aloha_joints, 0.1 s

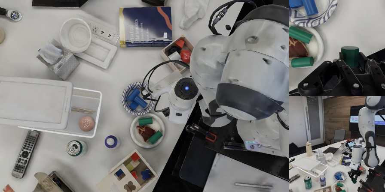R joints 11 28 -14 -162 -37 191 -112, 301 33 99, -1 0 -100, -55 -83 1, 37. Camera 355 257 1264, 7 -19 -98, -93 -38 0
[0.198, 0.492, -0.240, -2.833, -0.648, 3.326, -1.949, 0.42]

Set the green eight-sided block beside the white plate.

[0.280, 0.666, -0.289, -2.758, -0.611, 3.444, -1.946, 0.00]
